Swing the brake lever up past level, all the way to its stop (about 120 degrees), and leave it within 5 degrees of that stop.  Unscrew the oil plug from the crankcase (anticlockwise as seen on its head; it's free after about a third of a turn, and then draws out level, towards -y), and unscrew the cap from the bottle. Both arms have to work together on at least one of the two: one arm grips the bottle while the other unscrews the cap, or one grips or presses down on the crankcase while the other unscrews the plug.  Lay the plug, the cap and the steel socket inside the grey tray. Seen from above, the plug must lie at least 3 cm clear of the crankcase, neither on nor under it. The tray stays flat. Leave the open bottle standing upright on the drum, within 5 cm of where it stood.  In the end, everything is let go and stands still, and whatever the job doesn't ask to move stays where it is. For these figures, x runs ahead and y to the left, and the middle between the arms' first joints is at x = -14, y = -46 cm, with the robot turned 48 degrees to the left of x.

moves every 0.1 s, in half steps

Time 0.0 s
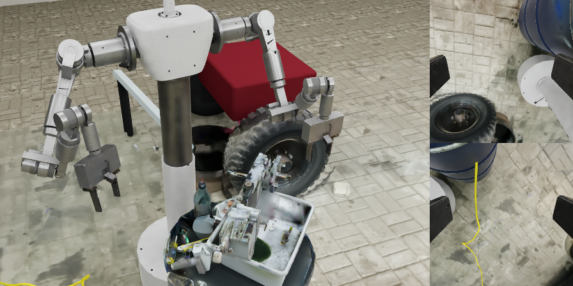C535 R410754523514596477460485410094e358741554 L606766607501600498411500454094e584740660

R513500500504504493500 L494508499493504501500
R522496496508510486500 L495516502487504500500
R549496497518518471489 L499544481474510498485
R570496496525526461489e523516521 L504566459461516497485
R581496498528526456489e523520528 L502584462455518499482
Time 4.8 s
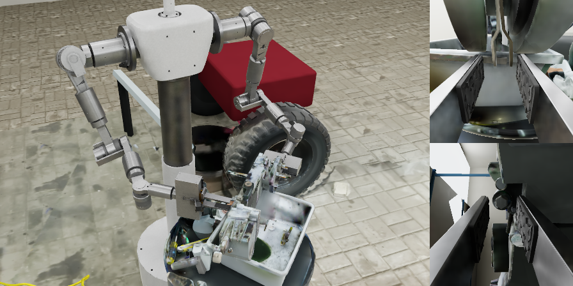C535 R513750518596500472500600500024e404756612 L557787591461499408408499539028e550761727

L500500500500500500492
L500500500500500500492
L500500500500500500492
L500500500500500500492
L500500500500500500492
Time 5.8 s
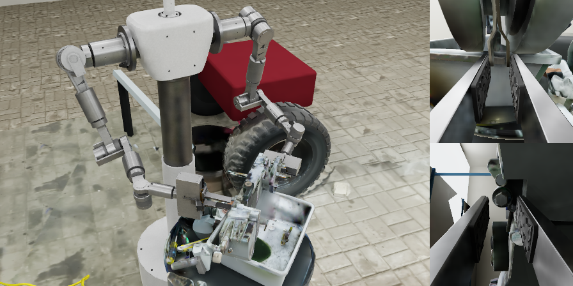C535 R513750518596500472500600499024e404756612 L557787591460499408408498540016e550761728

Re480508487 L513492527
Re476510485 L518484539
L519478544
L518472543
L515464540
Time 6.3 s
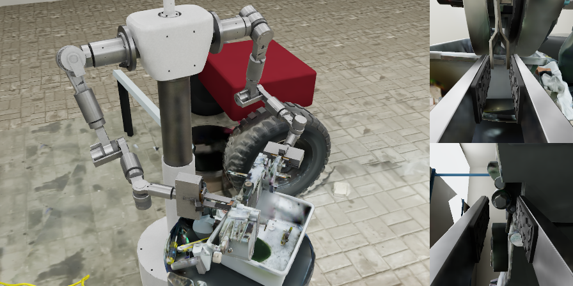C535 R513751518596500472500600500024e402757611 L561783601460500408408498540016e551759735

Re478508486 L514458537
Re476508485 L511456531
L510450524e494492524
L507446517e494494520
L504446514
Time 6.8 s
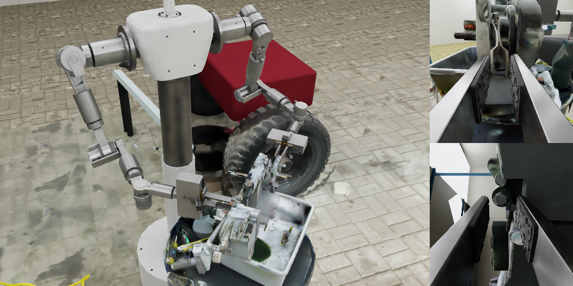C535 R513751519596500472500600499024e399757610 L565769609461500408408499539016e551756744

L502446508
Re483504489 L499444502
Re482504486 L497446496
L493450492e497502496
L494460490e494504490
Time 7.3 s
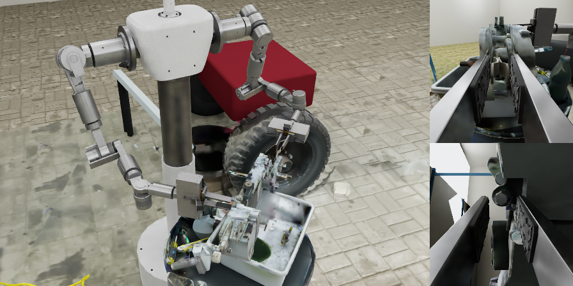C535 R513750519596500472500600500024e397758608 L565755609461500408408499539017e550755743

L494466490
L494472490
L493472487
L495476488e296512172
Re488504489 L497480489e374482243
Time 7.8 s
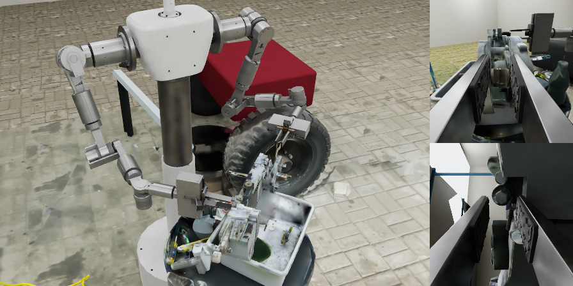C535 R514751519596500472500600500024e397758608 L564750607459501409409501541017e526760710

Re488502489 L487484491e455482385
L497492494
Le502502508
Le504504514
hold
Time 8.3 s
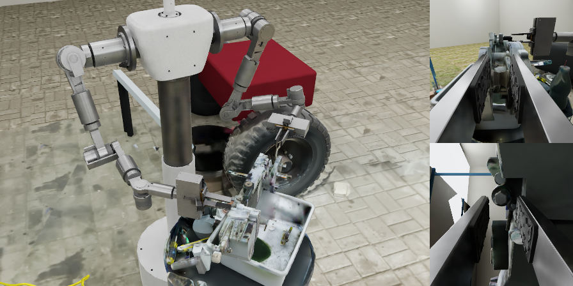C535 R513751519596500472500600500024e395759607 L564748606461500408408500539017e520758695

hold
hold
hold
hold
R504500497 L500500500500500500518
R509500496 L500500500500500500518
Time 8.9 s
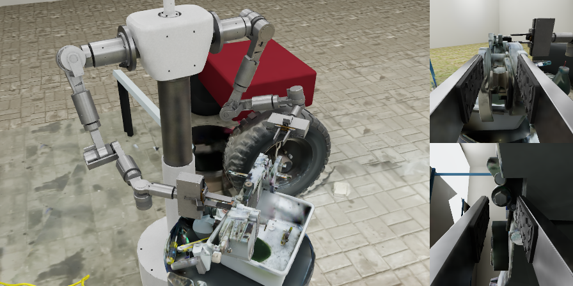C535 R514751518596500472500600500024e395759607 L563747605460499408408500540031e520758695

R513498493500500500495 L502500501500500500505
R514498494500500500495
R511500497 L504498509
R508500498 L507496517
R503500499500500500481 L525490518501502494500
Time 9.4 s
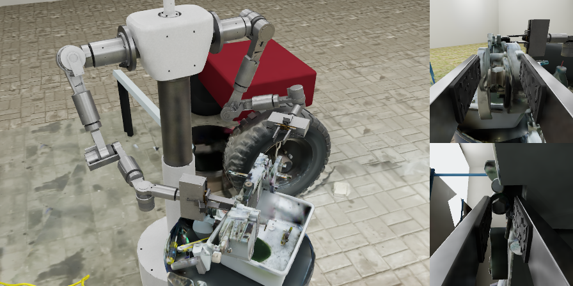C535 R516751517596500472500600500015e397758605 L564747608459500409409500541034e523758693

R502498501500500500481e490502490 L542484515502506488500
R500500500500500500489e490502490 L559470484504514475500e616516503
R500500500500498500489 L568460453507518465500e652508479
R500500500500500500489 L553452426509522457500
L534448407510526451500
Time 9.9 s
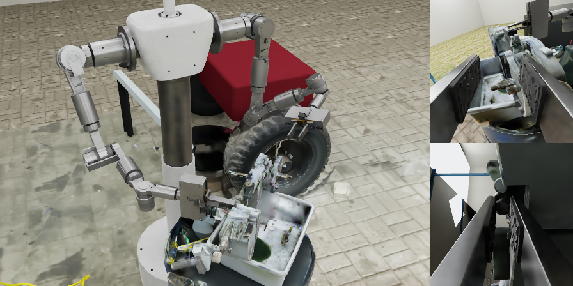C535 R516750517596500472500600500011e396758604 L577737597448519417420523555034e553757685

R502500501490500502490 L513444403510528447500
R500500500479498505490 L495442402510528447500
R498502499459500512490 L483442412510528447500
R500504500443500517490 L475442423510528447500e569416387
R500504500436500518490 L472456417509528448500e548412392
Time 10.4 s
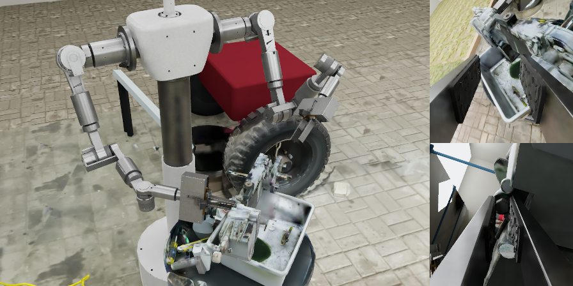C535 R516751517596499472490593465011e394759603 L574723573447555435457548576034e579740657

R499502497432500518490 L468470406509528448500
R499504497433500519490 L455484406511526449500
R499502497432500521490 L442494408511526449500
R499502497432500521490 L438494408508528450505
R499504497431500520490 L438496408508528450505
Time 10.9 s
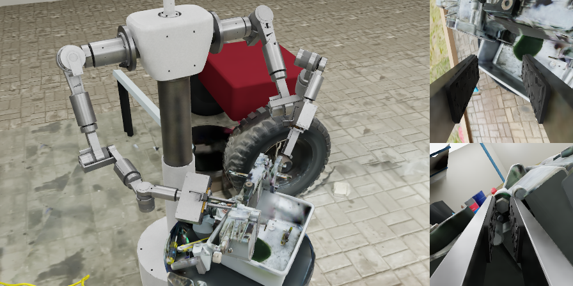C535 R516751517596499473477554419011e392759601 L561722550463580453499550586037e583718635

R498504499431500520490 L441496412509524453500
R496502498433500519490 L443494415510524456500
R495502497433500519490 L458494439506518467500e483410450
R496502498433500519490 L473494461504510480500e496438473
R494500499438500519490 L491496484503504490500
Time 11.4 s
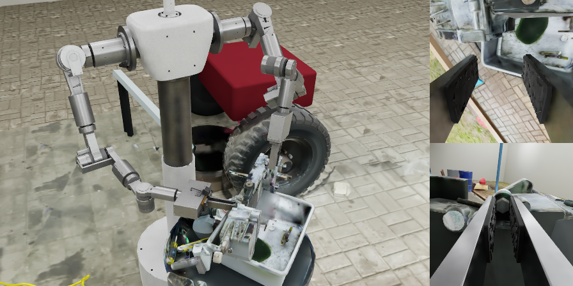C535 R516751517596499473473486405011e390759599 L548722532486592465531538587039e576695619

R492500498443500517490 L501496498
R489500499458500511490e497502505 L500500500
R487500502470500509490e497502510
R490500502481500506490 Le520490504
R491500500490500502490 Le522488505
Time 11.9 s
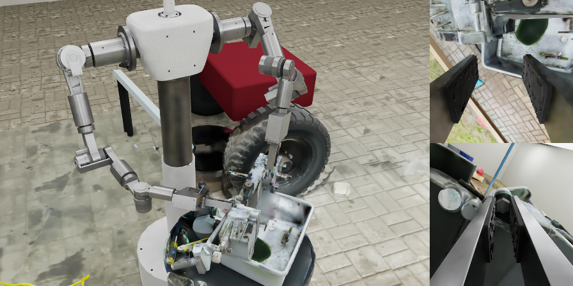C535 R514751517597500474477448418011e388760599 L546722531486593465532537587039e577693618

R496500500
hold
hold
hold
hold
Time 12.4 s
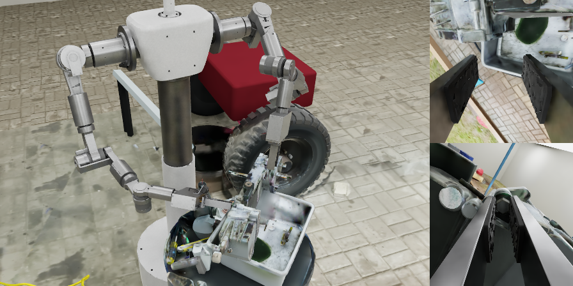C535 R514751517596499474477447418011e388760599 L547722531486593465532537587039e578693619

hold
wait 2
R496500500
R492500502
R484490505505502498490
R479478505511502497490
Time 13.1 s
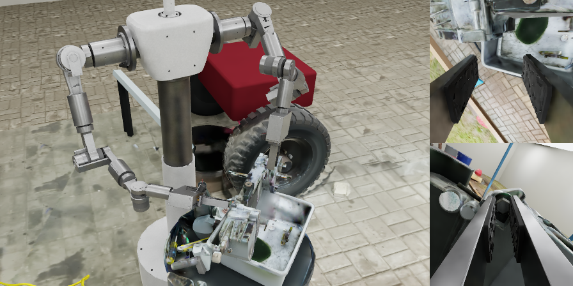C535 R511749517596499473476450417011e387760600 L547722531486593465532537587039e578692619

R490458510521502495490
R500440513530504491490
R531434523536504488490
R557434533541506488490
R581450539533504488490
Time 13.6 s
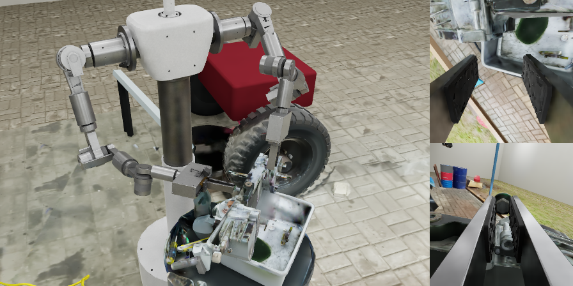C535 R515736522595500469469480407011e390760604 L547722531486593465532537587039e578692619

R596466537528504490490
R602482534522502493490
R601496531514502494490
R574498523509502496490e534486491
R546498516505500498490e508496477
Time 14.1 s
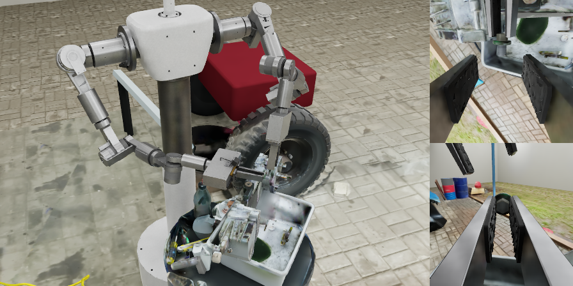C535 R540731531594499466466500406011e409754609 L547722531486593465532537587039e578692619

R520500504
R505498503
hold
hold
L502508496
L504516493
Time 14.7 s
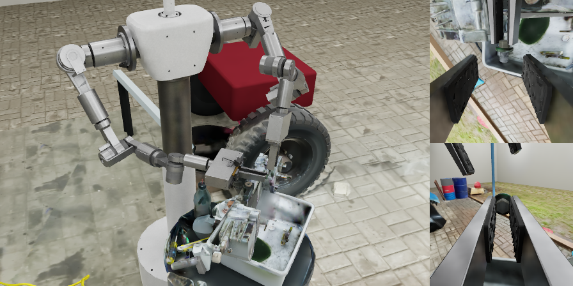C535 R542731531594499466466500406011e410754607 L547722530486592465532538587039e578693619

L504526488500500500491
L506536485500500500491
L503536486500500500492
L499530488500500500494e509504505
L498520492e512500504
